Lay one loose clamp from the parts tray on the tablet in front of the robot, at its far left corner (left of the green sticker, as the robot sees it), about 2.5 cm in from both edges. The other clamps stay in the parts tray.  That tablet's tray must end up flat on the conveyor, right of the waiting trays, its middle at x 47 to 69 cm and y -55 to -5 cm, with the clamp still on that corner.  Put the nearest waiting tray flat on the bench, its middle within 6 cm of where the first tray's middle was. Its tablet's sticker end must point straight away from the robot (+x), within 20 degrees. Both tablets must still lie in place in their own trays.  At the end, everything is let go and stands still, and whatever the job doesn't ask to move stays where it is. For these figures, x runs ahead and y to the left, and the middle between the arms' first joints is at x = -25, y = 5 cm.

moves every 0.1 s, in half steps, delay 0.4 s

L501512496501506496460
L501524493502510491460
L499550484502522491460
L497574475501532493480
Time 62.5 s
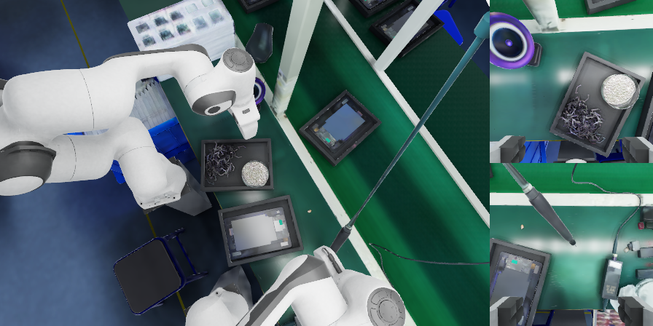C574 R557697222502600500547499412078e453612169 L491700345496600499542501409079e391611295

L494592465499540494500
L495602464500544497500
L498588470498536499500
L498590473498536499500
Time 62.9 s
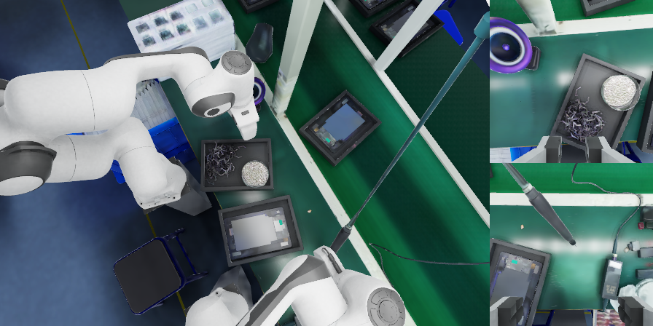C574 R557697222502600500547499412078e453612169 L491703345498600500537501407019e391611296

L500592474498540499500
L499582479500534500500
L498588476499536502500
L500594474499538502500
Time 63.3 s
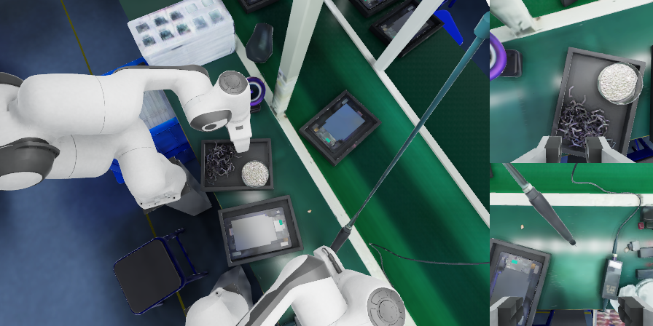C574 R557697222502600500547499412078e453612169 L491714340500600500520500402020e392610298

L500588477499536502500
L498596480499532502500
L498602483500528503500
L498604486500524503500
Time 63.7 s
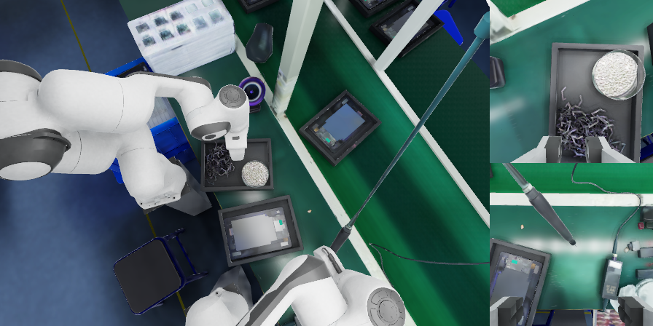C574 R557697222502600500547499412078e453612169 L491725337501600500503500400020e398608302

L499584489500518503500
L501578493499512504500
L500570497499510502500
L501564498499508502500
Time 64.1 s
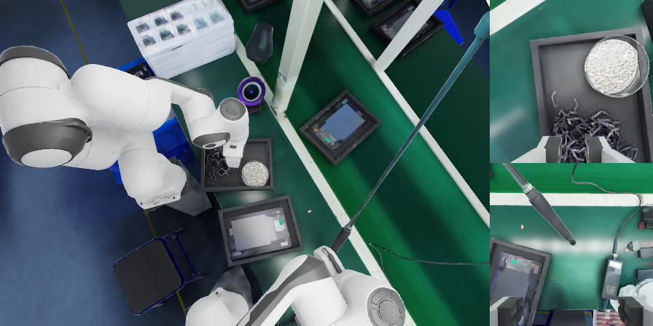C574 R557697222502600500547499412078e453612169 L491736334501600500489501401020e409606307

L502558501499506502500
L503552500
L504544501
L504538501
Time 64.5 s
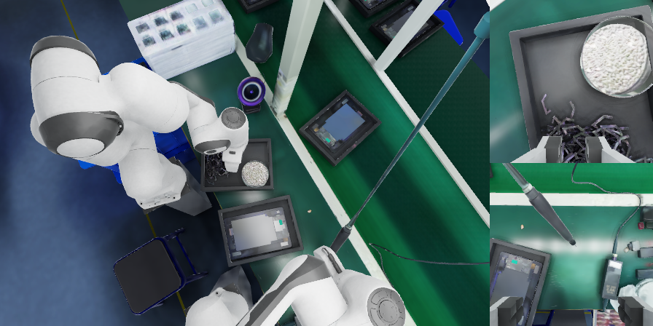C574 R557697222502600500547499412078e453612169 L490746332501600500483501401020e423605311

L504536501
L504534501
L504534501
L504532501
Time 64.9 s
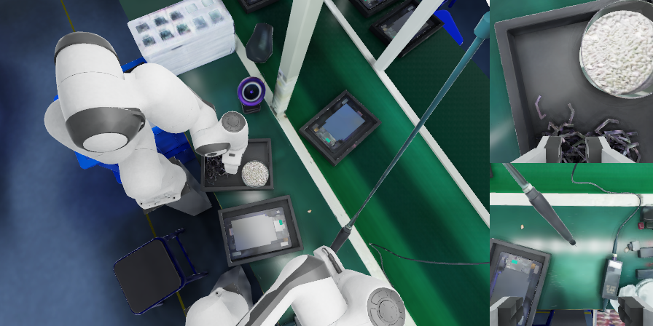C574 R557697222502600500547499412078e453612169 L490752332500600500482500402020e431606314

L504526501
L504520501
L504516501
L504512501
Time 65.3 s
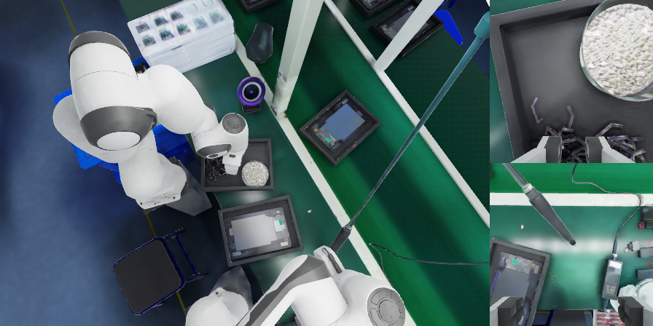C574 R557697222502600500547499412078e453612169 L490755332500600500482500402020e436607315

L503510500
L500508500
L499504502
hold
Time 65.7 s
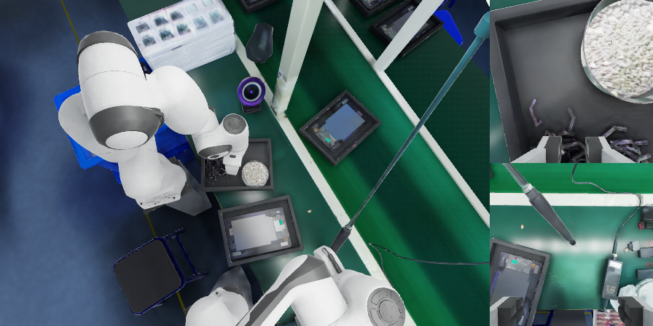C574 R557697222502600500547499412078e453612169 L490756332500600500482500402020e439608316

hold
hold
hold
hold
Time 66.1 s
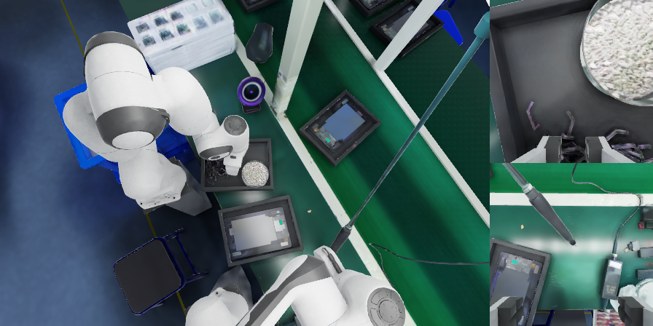C574 R557697222502600500547499412078e453612169 L490758332500600500481500402020e442609316

L503512500
L507524501500496500500
L507538501
L510544497500496500500
L508542496
L506538499
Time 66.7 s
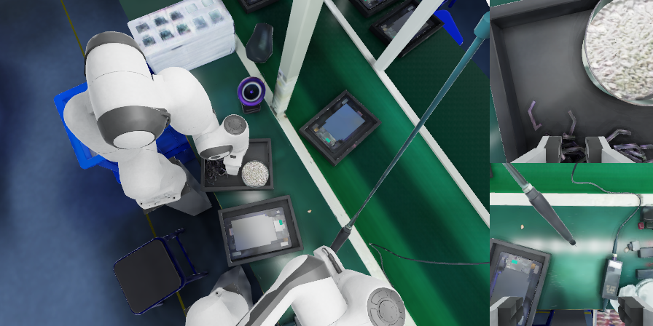C574 R557697222502600500547499412078e453612169 L490758333500600500482500402020e443609316

L504532501
L504528501
L503522500
L504520498
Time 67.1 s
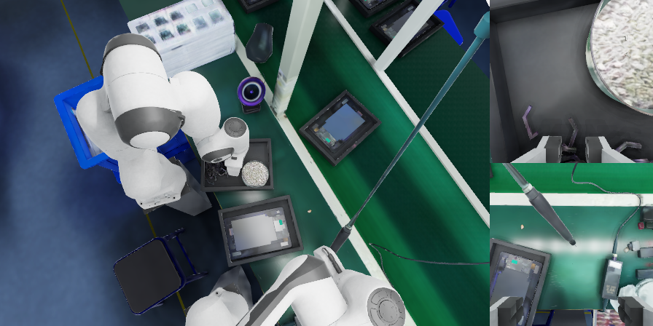C574 R557697222502600500547499412078e453612169 L491762333501600501483501401020e449611317

L504518498
L504518498
L502518497
L502514497
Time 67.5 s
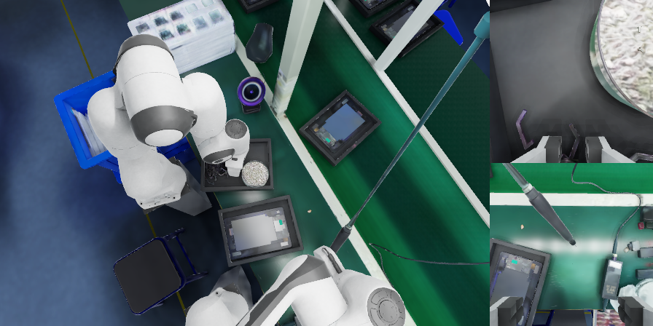C574 R557697222502600500547499412078e453612169 L491765333500600501483501401020e454614319

L502510497
L502506497
L502506497
L502506497
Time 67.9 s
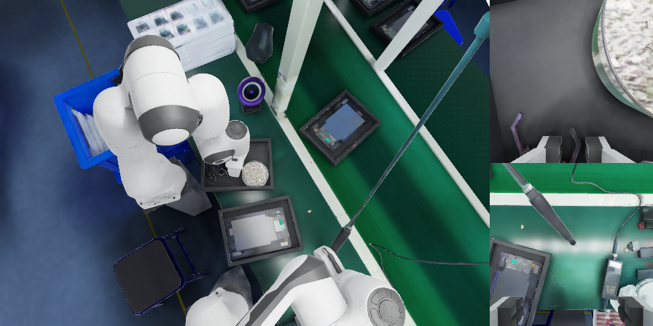C574 R557697222502600500547499412078e453612169 L491767333500600501483501401020e456615320

L502506497
L502506497
L502506497
L502506497
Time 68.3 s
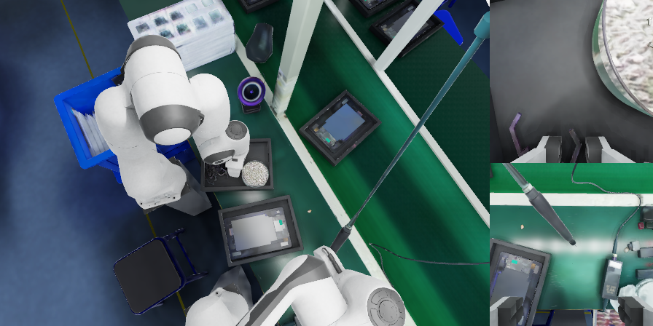C574 R557697222502600500547499412078e453612169 L491768333500600501483501401020e457616320

L502506497
L502506497
L502506497
L502506497
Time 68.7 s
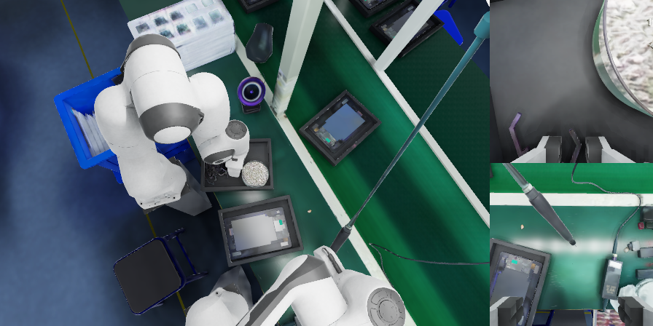C574 R557697222502600500547499412078e453612169 L491768333501600500484500401020e457616321

L502506497499500502495
L502506497499500502495
L502506497499500502495
L502506494499500502495
L502506494499500502495
L502506494499500502495
L501506496500500503495
L501506496500500503495
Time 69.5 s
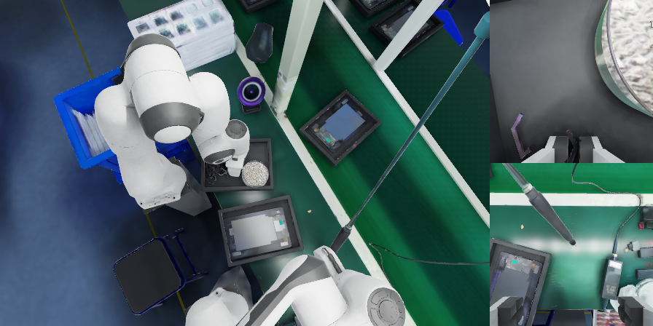C574 R557697222502600500547499412078e453612169 L491768333501600500484500401009e457616321

L502506494500500503495
L506500492500500503509
L510494490
L518490486
L528484484
L529458482
L525432484
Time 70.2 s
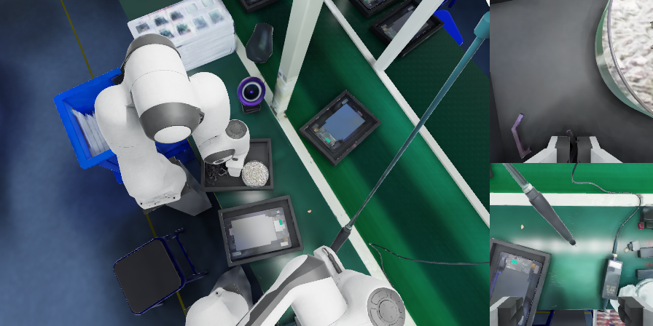C574 R557697222502600500547499412078e453612169 L492768333501600500485500401006e457616321

L512418491
L501412493
L492428494
L485448491
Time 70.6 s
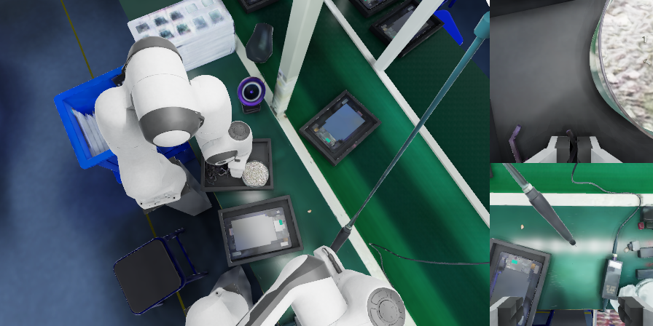C574 R557697222502600500547499412078e453612169 L494767332500600501483501401006e456615319

L479466488
L479478488
L479482488
L482484491
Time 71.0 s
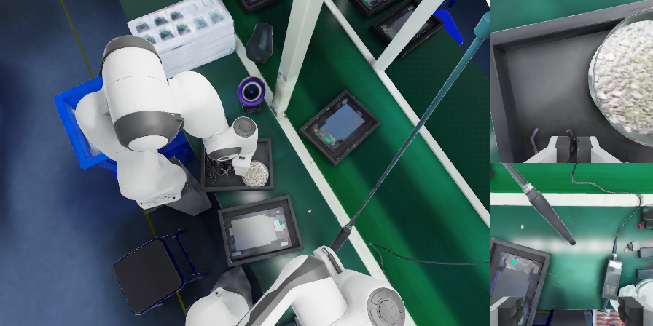C574 R557697222502600500547499412078e453612169 L498759333501600501483501401006e448611315

L486482492
L492484494
L498488496
L500492500
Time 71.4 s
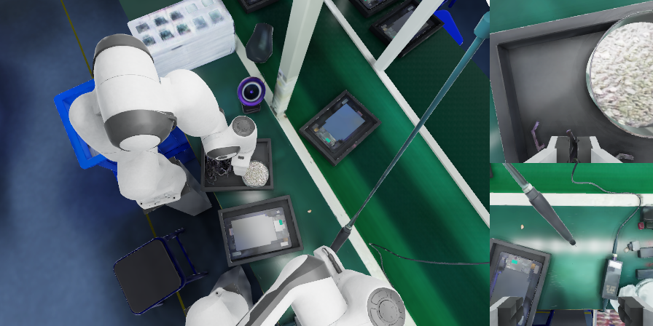C574 R557697222502600500547499412078e453612169 L497757332500600501483501401006e445610315

hold
hold
L502506501
L502506501
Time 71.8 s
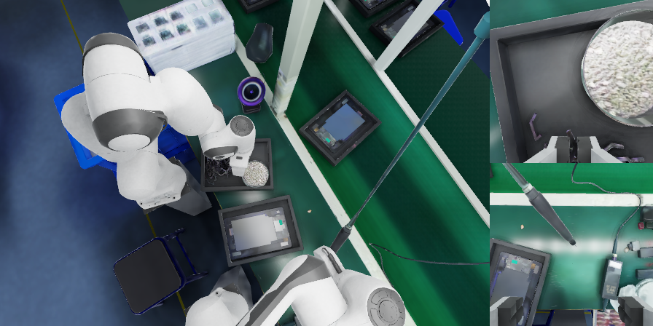C574 R557697222502600500547499412078e453612169 L495755331500600500484500401006e441608315

L502506501
L502506501
L502506501
L502506501
L502506501
L503504502
L504502501
L506500502
L506500502
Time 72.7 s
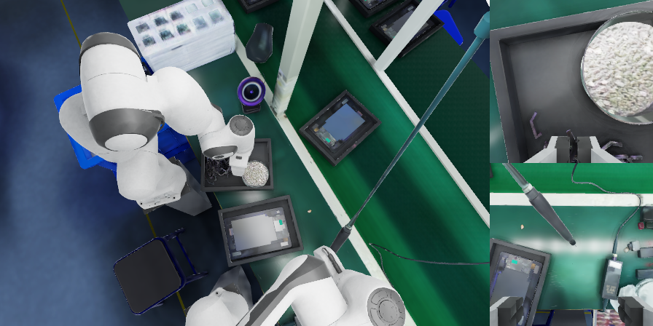C574 R557697222502600500547499412078e453612169 L495755331500600500484500401006e440608315

L506500502
hold
hold
hold
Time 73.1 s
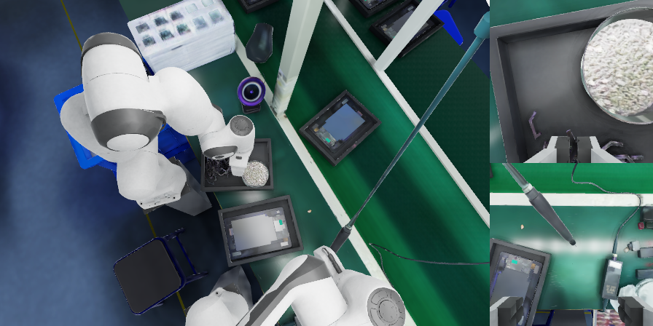C574 R557697222502600500547499412078e453612169 L495755331499600500484500401006e440608315

hold
hold
L511500483498498499500
L520500465498494499500
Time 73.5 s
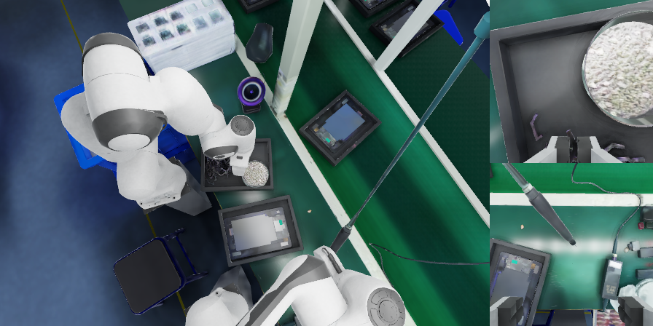C574 R557697222502600500547499412078e453612169 L495755331499600500484500401006e441608315

L534500443498490499500
L546500424500486500500
L551502418500484500500
L552502414499482502500
L552504414500482503500
L552504416499482504500
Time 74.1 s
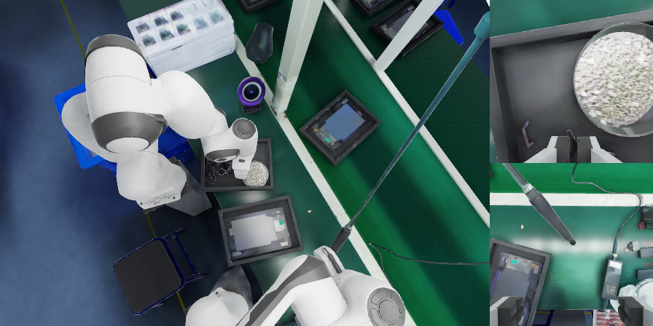C574 R557697222502600500547499412078e453612169 L498755327500600500486500401006e442609313

L539504437499486504500
L539502437499486504500
L540502435501484506500
L546500424501482506500
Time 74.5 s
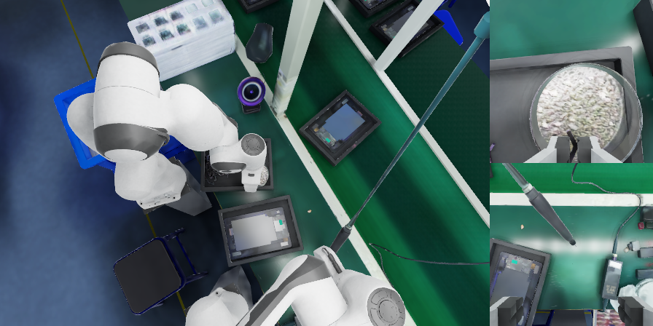C574 R557697222502600500547499412078e453612169 L506755314502600500493500400006e445610310

L538500438501486506500
L540500435501486506500
L541500433501484506500
L548500428501482506500
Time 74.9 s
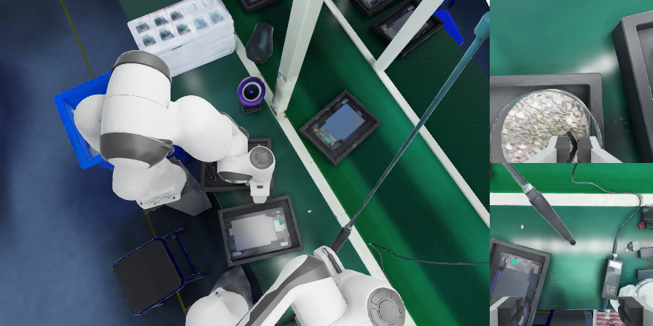C574 R557697222502600500547499412078e453612169 L512755304502600500500500400006e449611307

L539500439501486506500
L542500436501486506500
L543500435501486506500
L549500427502484504500
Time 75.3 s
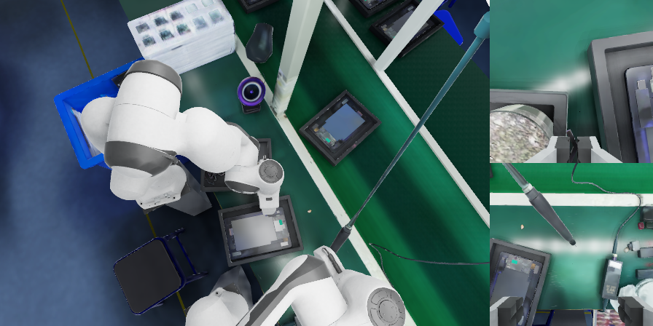C574 R557697222502600500547499412078e453612169 L518755294502600500506499400006e452613303

L538498444502488504500
L536508447504488505500
L533514455504488505500
L530514465504490505500
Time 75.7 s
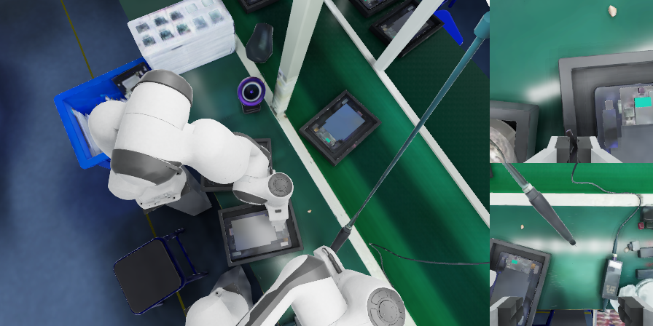C574 R557697222502600500547499412078e453612169 L524756284502600499512499401006e456615300

L523522477504492505500
L515528487502494504500
L509528495502496504500
L510524497
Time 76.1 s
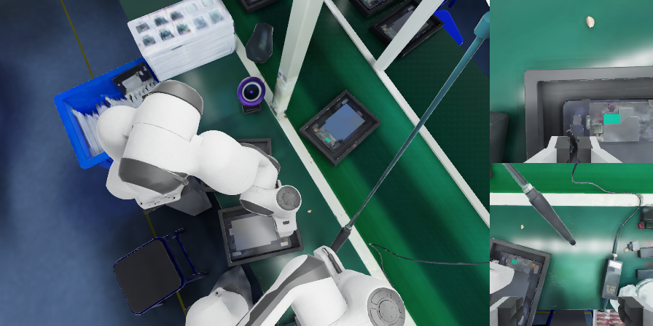C574 R557697222502600500547499412078e453612169 L529757275502600499518499402006e460617296

L508518499
L510516497
L508514499
L508514499
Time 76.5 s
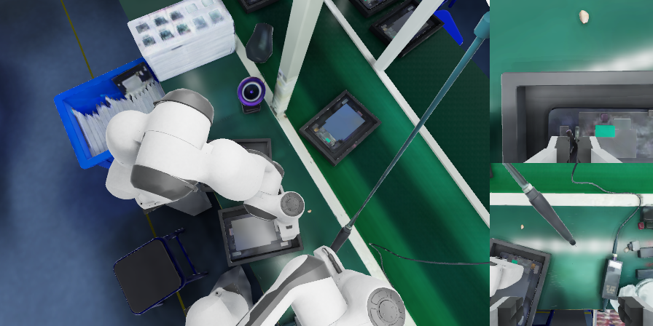C574 R557697222502600500547499412078e453612169 L531761272500600499519500402006e464621294

L508512499
L508506499
L508500499
L508498499
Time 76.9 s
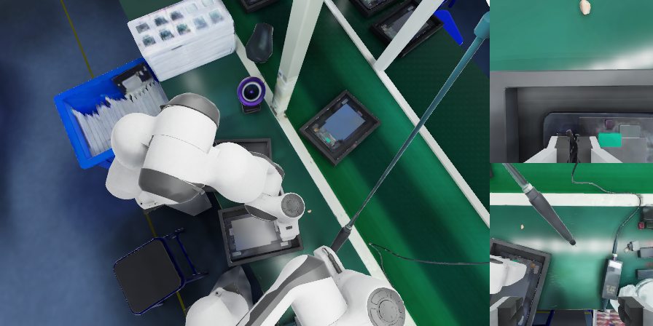C574 R557697222502600500547499412078e453612169 L531765272499600500519500402006e467623293

L508498499
L507498501
L507498501
L504498501
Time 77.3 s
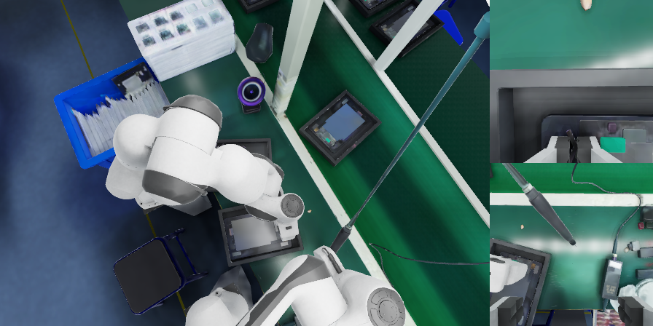C574 R557697222502600500547499412078e453612169 L531766272499600500519500402006e468624293

hold
hold
L498498503
L498498503
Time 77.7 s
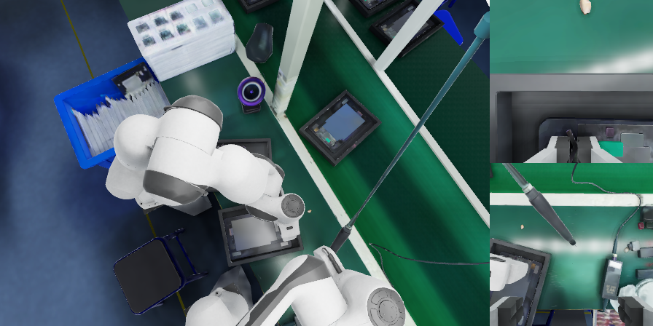C574 R557697222502600500547499412078e453612169 L532766272500600500520500402006e468624292

L498498503
L498498503
L498498503
L498498503
L498498503502500501514
L498498503502500501511
L498498503502500501507
L498498503
hold
L497498500
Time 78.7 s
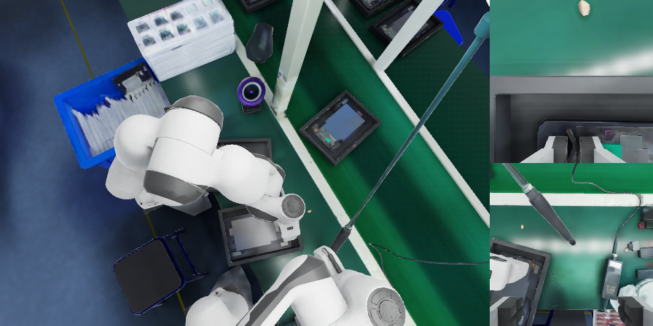C574 R557697222502600500547499412078e453612169 L532766272500600500520500402014e468624292

L496498499
L496498499
L496482499
L496466499
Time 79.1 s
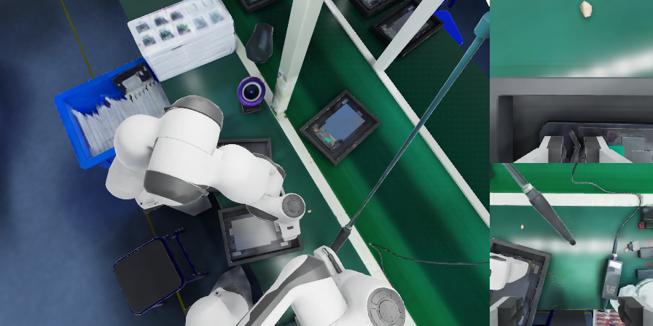C574 R557697222502600500547499412078e453612169 L532766272500600500520500402017e468624293

L487448500500500500518
L479434504498500499518
L449446514498500499511
L423464521
L416480523
L408490525
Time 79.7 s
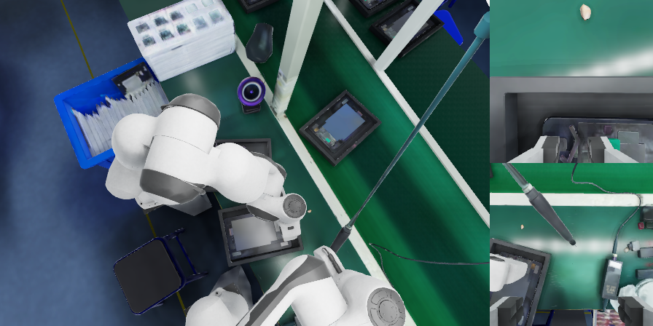C574 R557697222502600500547499412078e453612169 L532763272499600500520501402030e466622293

L407494522
L410494521498500493500
L433492514498500493500
L443492511498502493500
